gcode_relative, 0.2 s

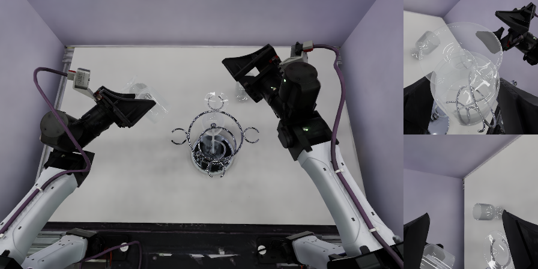R 441 -115 323, 88 43 -23, 3 -51 -86, 86. L 362 113 308, 66 -74 11, -55 -37 75, 68. Camera 71 -37 850, 35 2 -94, 2 -100 -1

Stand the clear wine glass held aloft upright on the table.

T1 G91 G1 X-8.3 Y12.1 Z14.2 A5.5 B0.2 C-1.4 S86.4
T2 G91 G1 X12.8 Y-14.1 Z16.9 A-5.2 B5.1 C3.5 S50.1
